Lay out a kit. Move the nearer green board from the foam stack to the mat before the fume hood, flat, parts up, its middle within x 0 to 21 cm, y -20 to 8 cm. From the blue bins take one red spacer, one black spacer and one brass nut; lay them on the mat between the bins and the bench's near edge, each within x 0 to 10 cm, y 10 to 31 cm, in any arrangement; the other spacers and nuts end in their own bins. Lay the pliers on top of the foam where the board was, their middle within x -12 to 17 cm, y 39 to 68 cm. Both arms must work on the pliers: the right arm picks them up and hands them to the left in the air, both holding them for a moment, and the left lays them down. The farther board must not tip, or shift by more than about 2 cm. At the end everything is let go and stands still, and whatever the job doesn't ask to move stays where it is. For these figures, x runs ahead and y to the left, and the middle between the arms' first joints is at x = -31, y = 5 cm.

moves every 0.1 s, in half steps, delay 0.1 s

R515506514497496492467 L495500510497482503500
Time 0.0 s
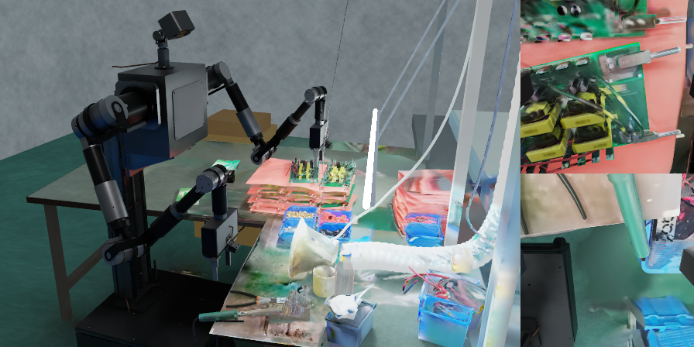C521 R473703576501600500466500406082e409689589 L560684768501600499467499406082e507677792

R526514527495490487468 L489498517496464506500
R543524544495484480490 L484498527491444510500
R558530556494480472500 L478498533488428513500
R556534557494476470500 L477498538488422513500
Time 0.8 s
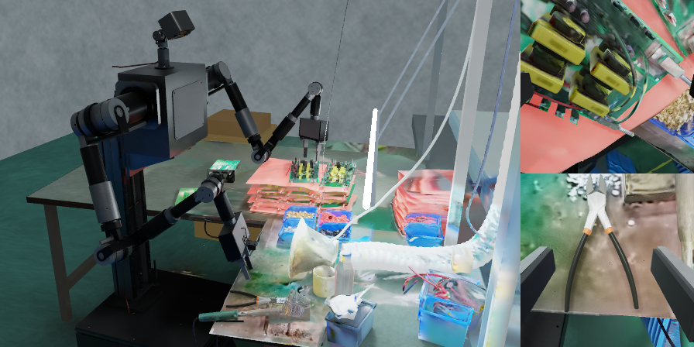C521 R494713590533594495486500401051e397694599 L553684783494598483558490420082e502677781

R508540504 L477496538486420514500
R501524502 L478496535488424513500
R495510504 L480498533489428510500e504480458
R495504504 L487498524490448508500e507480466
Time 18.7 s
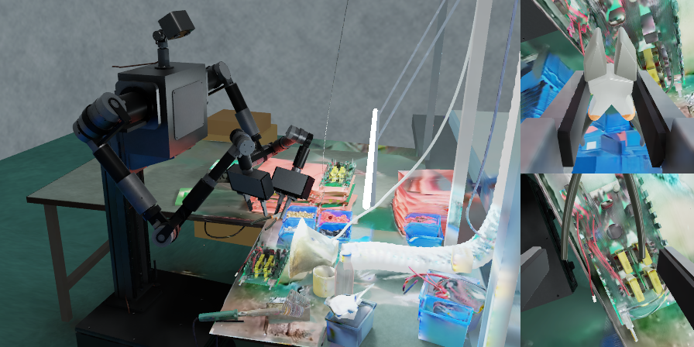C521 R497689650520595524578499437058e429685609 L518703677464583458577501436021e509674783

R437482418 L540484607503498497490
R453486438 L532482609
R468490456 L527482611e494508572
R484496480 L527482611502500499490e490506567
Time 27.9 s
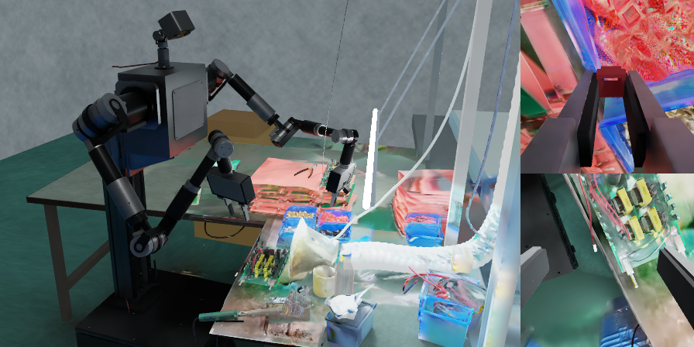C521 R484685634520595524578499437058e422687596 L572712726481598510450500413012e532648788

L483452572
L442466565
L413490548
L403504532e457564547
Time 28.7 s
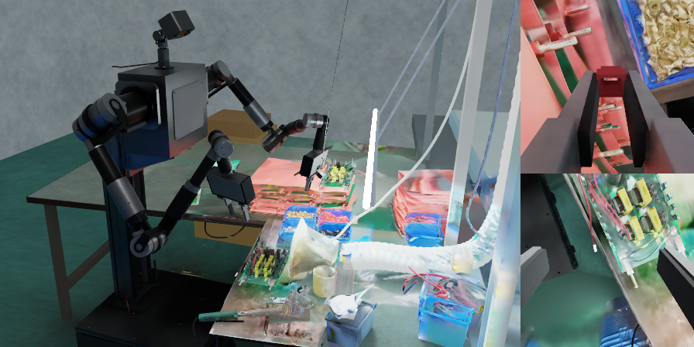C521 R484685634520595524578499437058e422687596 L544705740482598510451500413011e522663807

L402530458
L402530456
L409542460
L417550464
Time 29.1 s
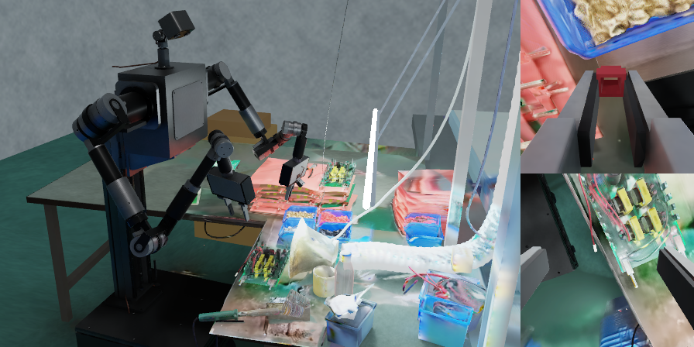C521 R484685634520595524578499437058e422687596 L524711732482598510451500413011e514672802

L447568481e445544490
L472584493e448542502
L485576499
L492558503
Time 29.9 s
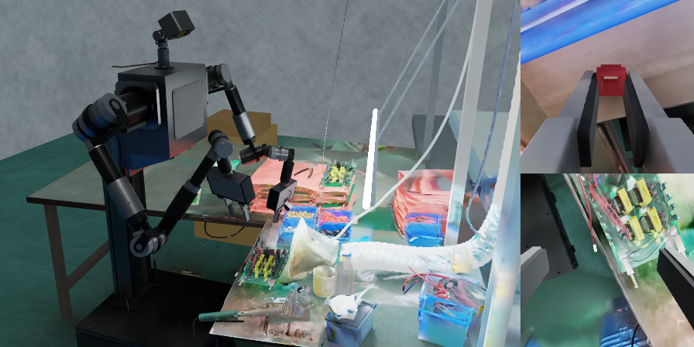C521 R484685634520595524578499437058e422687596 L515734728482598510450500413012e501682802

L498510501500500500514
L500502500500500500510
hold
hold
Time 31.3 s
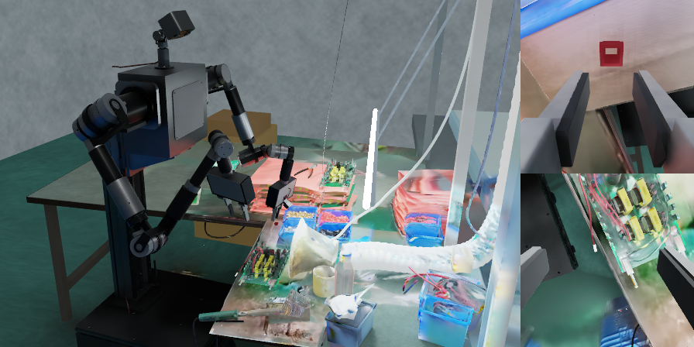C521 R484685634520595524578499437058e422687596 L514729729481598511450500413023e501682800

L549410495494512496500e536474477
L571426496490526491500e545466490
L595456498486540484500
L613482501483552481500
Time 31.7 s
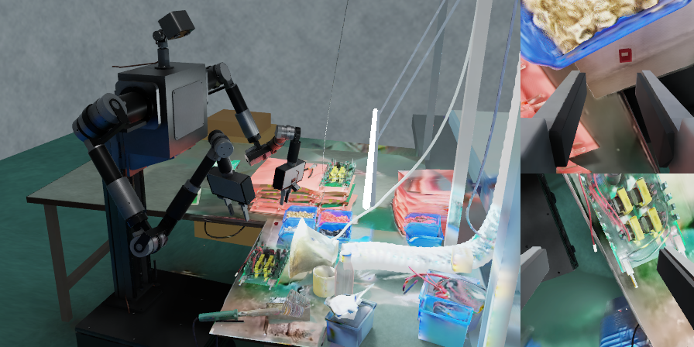C521 R484685634520595524578499437058e422687596 L525712728487599508438498422025e508677798

L596504507488544483500
L571516509491530486500
L539530509495514493500
L519542510
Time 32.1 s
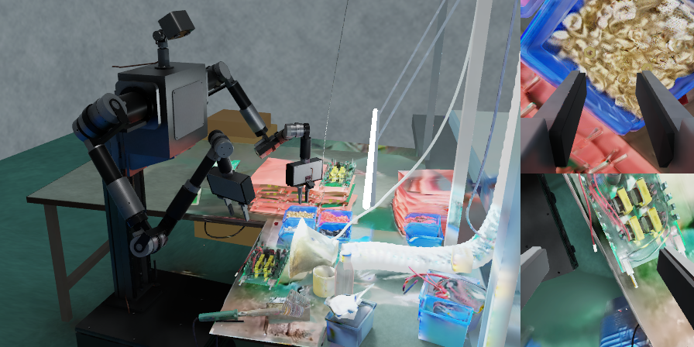C521 R484685634520595524578499437058e422687596 L544713728500600500418500442025e516670806

L506528506
L499508503
L500500500
hold
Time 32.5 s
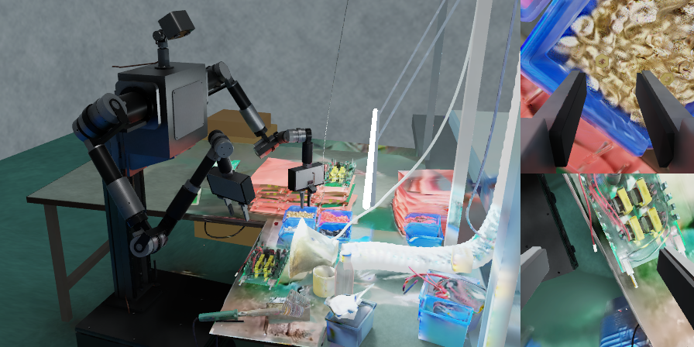C521 R484685634520595524578499437058e422687596 L545718729500600500418500443025e515670808

L503518503500496500495
L506536506500492500495
L505540507501494502494
L502536506501498502495
L501528504
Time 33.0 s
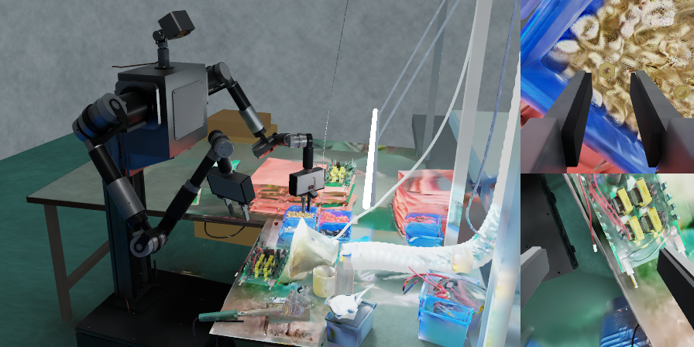C521 R484685634520595524578499437058e422687596 L546724729500600500420500440019e514672809

L501522502
L500516500
L498514501
L498508501500500500495
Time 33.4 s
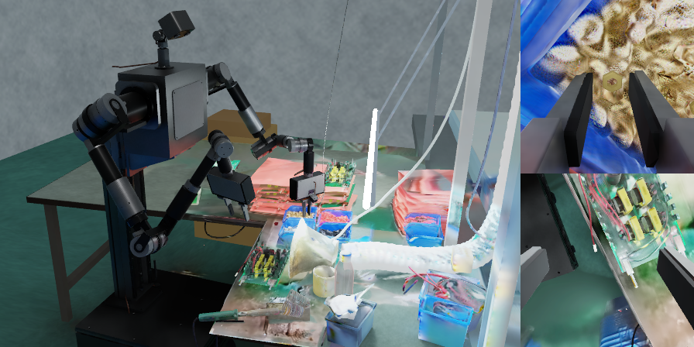C521 R484685634520595524578499437058e422687596 L546728730500600500420500440018e513673810

L500502500500500500495
L500500500500500500493
L500500500500500500494
L500500500500500500495
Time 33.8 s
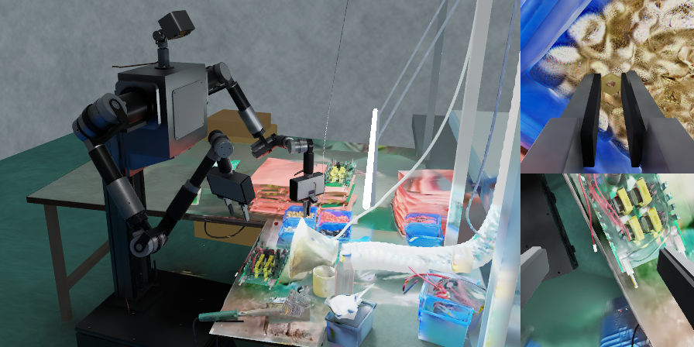C521 R484685634520595524578499437058e422687596 L546729730500600500420500439009e512673810

L500500500500500500495
L500500500500500500495
L500500500500500500495
L500500500500500500495
L500486500500500500506
L500470500
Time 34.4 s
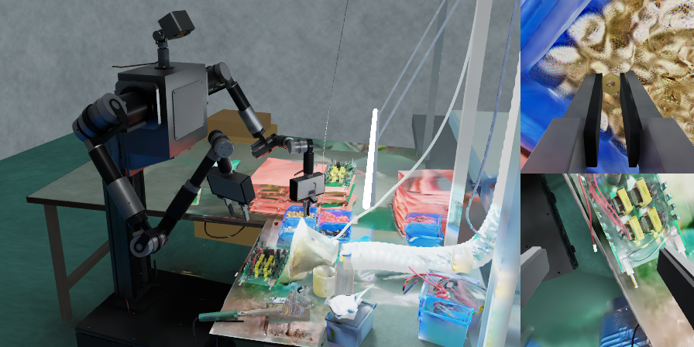C521 R484685634520595524578499437058e422687596 L546729730500600500420500439009e513673810

L499456498
L502448499
L504452499
L502460499e504498488
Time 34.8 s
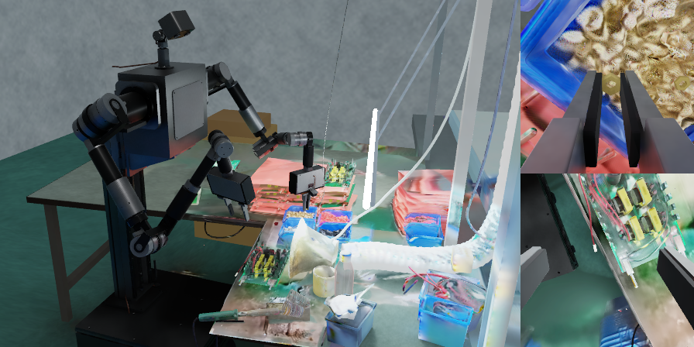C521 R484685634520595524578499437058e422687596 L546720731499600501420500440009e514671809

L501478497e499502490
L501494496
hold
hold
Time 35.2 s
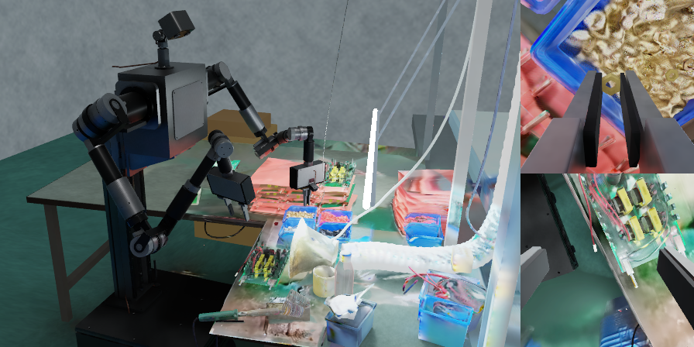C521 R484685634520595524578499437058e422687596 L546716730499600500420500439009e515671807

L480498490
L460498482
L434496468
L416496460
L406496455
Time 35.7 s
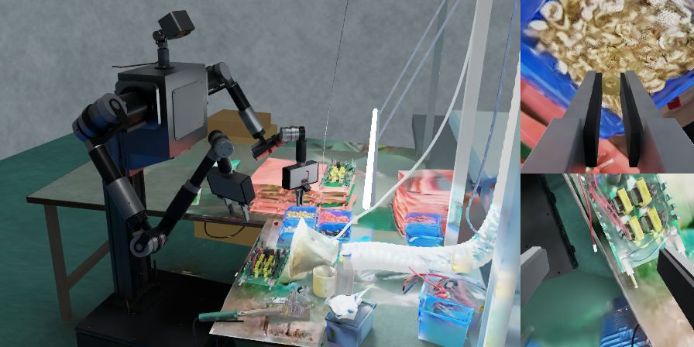C521 R484685634520595524578499437058e422687596 L536715726500600500421500439009e512674804

L404496456
L411516459e438544452
L421534462e426550458
L445560477
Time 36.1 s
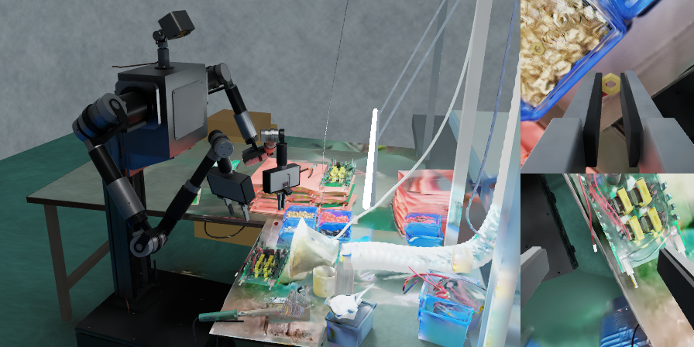C521 R484685634520595524578499437058e422687596 L518717717501600500420500439009e503681796

L476578493
L493572505
L495554504e452526502
L497538503e449526495
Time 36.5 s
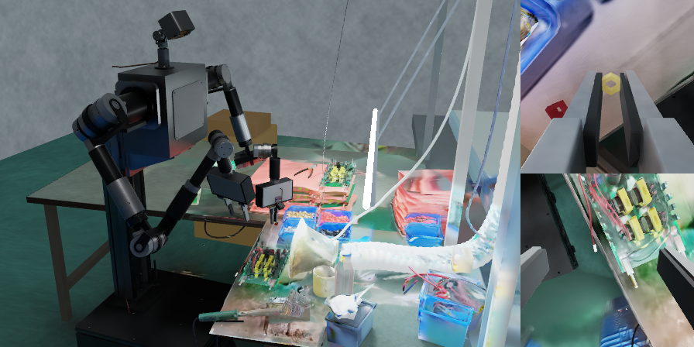C521 R484685634520595524578499437058e422687596 L513730715500600500420500440009e495686796

L494530500
L497522499
L500518500e475510496
L500510500500500500514e476510493
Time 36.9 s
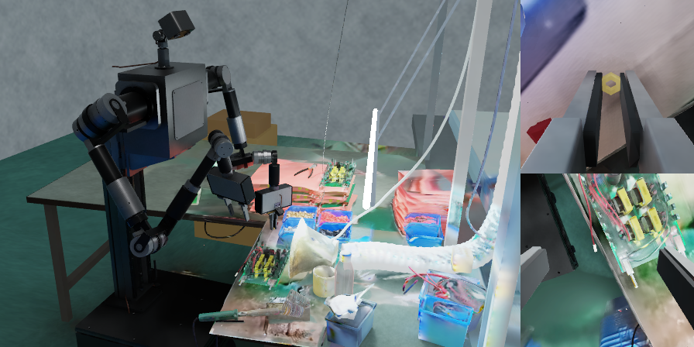C521 R484685634520595524578499437058e422687596 L513736715500600500420500440009e489689796

L496502499500500500513
hold
hold
hold
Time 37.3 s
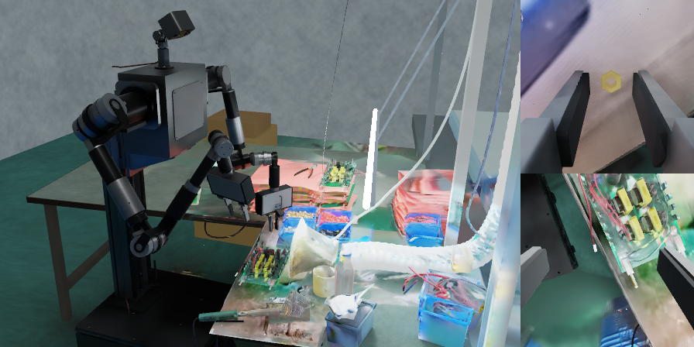C521 R484685634520595524578499437058e422687596 L513737715500600500420500440022e487690795

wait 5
L500476500
L500452500
L516428490498500501505
L532412482e519484447
L552408473e530474434
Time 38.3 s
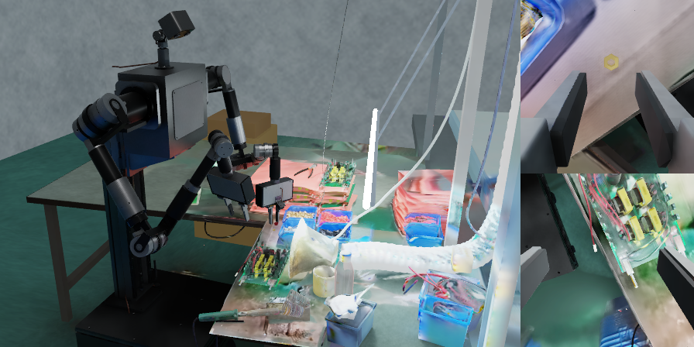C521 R484685634520595524578499437058e422687596 L514726715499600501420500440025e490688791

L560414466
L582442461499486498500
L596468453499472498500
L600484452500470500500
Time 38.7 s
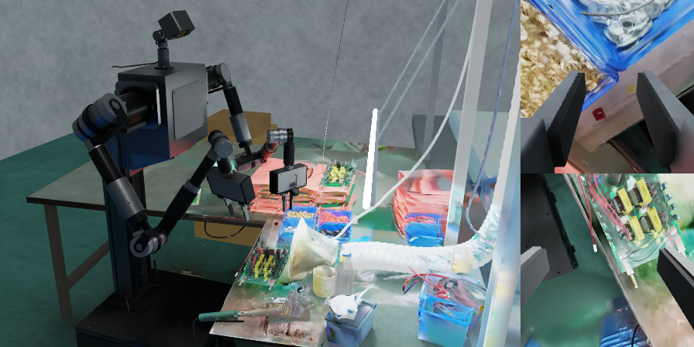C521 R484685634520595524578499437058e422687596 L529712708500600500424500435026e498681778

L602490451500472500500
L600492452500472500500e558438460
L600492452500472500500e561430463
L603492455500474500500
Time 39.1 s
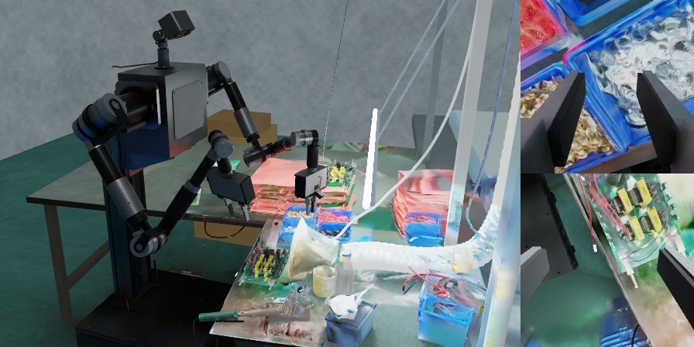C521 R484685634520595524578499437058e422687596 L550711698499600500440500420026e508669768

L600492454500474500500
L579504459500478500500
L558516467500484500500
L529528479500492500500e522464490
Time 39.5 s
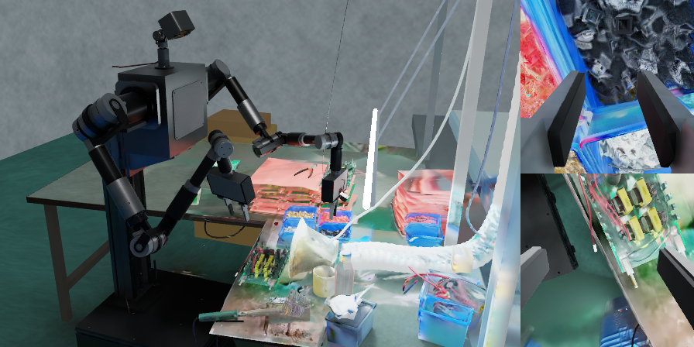C521 R484685634520595524578499437058e422687596 L569712689500600500455500411026e516656759

L506536487e515484505
L502522499
L501506502
hold
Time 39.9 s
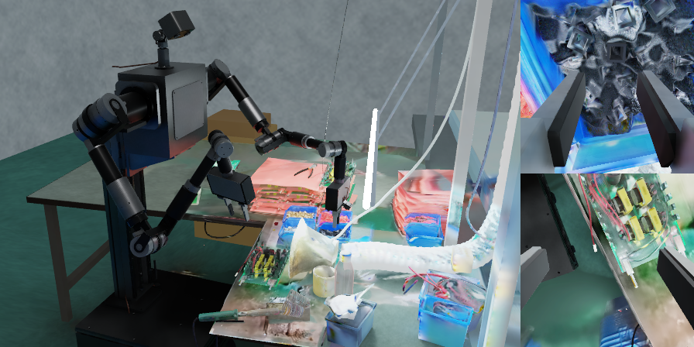C521 R484685634520595524578499437058e422687596 L570717686499600500457499410026e519652757

hold
L499518498500502500495
L501536496500504500495
L499538496
L497534497
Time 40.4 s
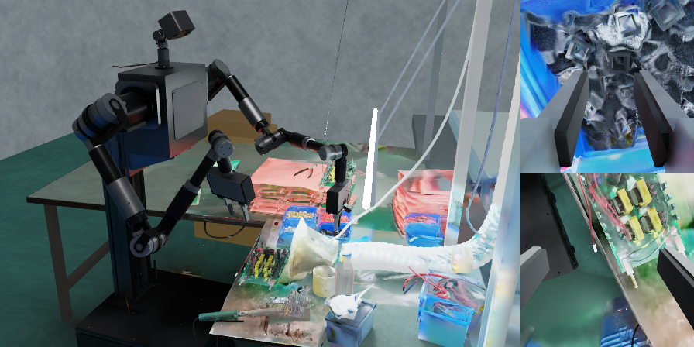C521 R484685634520595524578499437058e422687596 L571721686500600499456499410023e519652757

L497528497e509494507
L499522498e514490510
L501516504
L501512502
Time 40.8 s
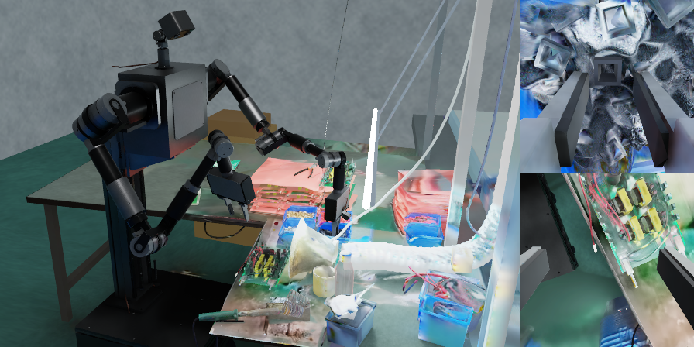C521 R484685634520595524578499437058e422687596 L570727684499600499456499410023e519652758

L500508500500500500495
L500502500500500500495
L500500500500500500492
L500500500500500500492
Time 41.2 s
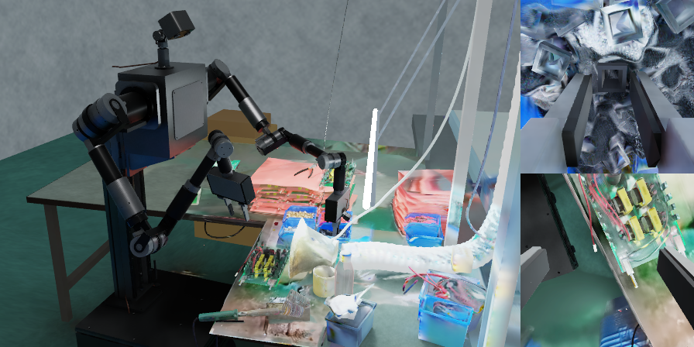C521 R484685634520595524578499437058e422687596 L570728685499600499456499410017e519652758

L500500500500500500494
L500500500500500500495
L500500500500500500495
L500500500500500500495
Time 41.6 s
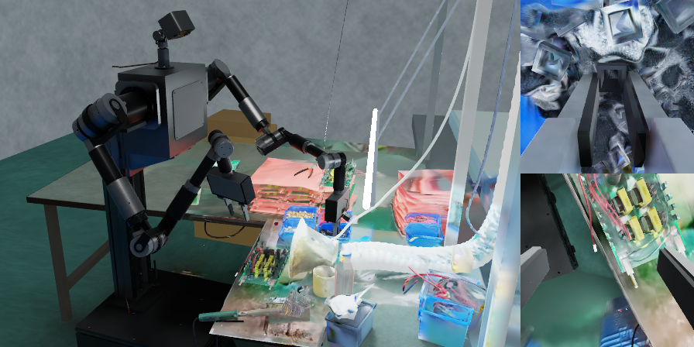C521 R484685634520595524578499437058e422687596 L570728685499600499456499410011e519652758

L500500500500500500495
L500486500500500500506
L500472500
L502460499e519482510
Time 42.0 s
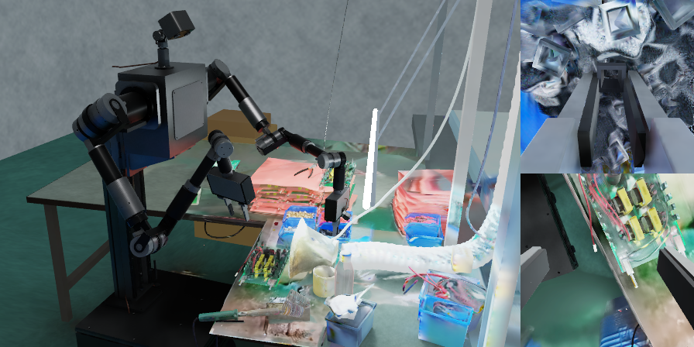C521 R484685634520595524578499437058e422687596 L570727685499600500456499410011e520651758

L502452499e522478514
L505456502
L502466499
L502482499
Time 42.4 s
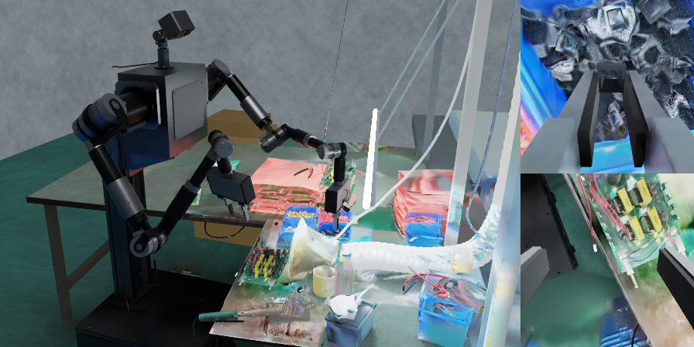C521 R484685634520595524578499437058e422687596 L570718685499600500456499410011e522649760

L502494499
hold
hold
L477500506
L454498514
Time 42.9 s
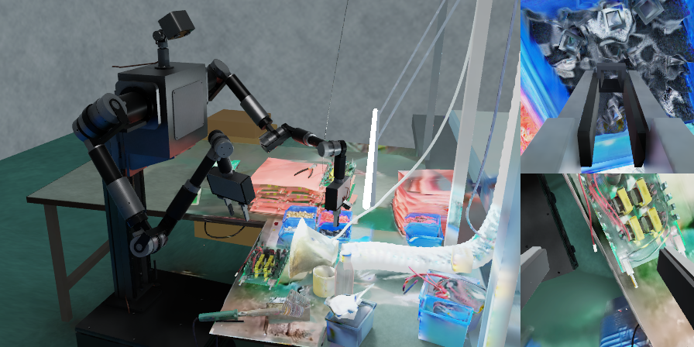C521 R484685634520595524578499437058e422687596 L570716685500600499456499410011e522649761

L425502522
L408502528
L399502532
L397502532
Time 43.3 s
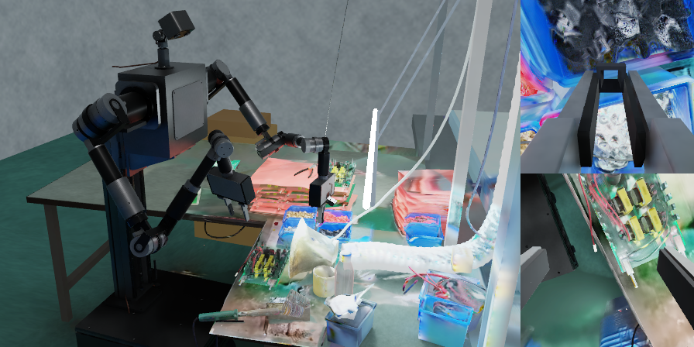C521 R484685634520595524578499437058e422687596 L554715689500600499456499410011e518660768

L394502531
L394500531
L394500531
L394500531
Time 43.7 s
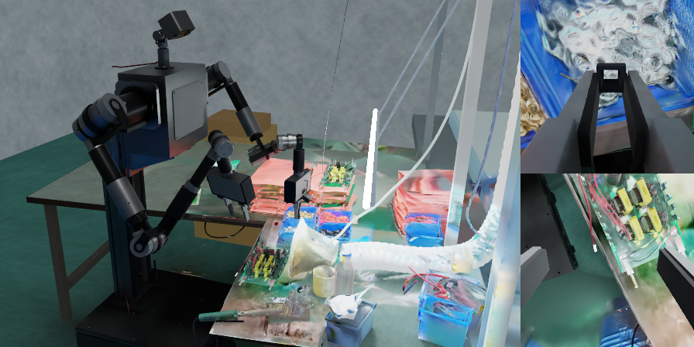C521 R484685634520595524578499437058e422687596 L532714696500600499456499410011e509672776

L398510530e428558513
L402522528e417560510
L431554516
L467582508
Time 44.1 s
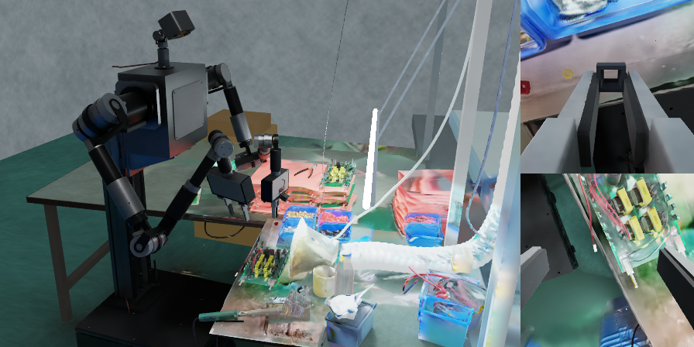C521 R484685634520595524578499437058e422687596 L512718702500600499456499410011e496683780

L486576507e453528517
L492560507e451526507
L494544502
L498534501
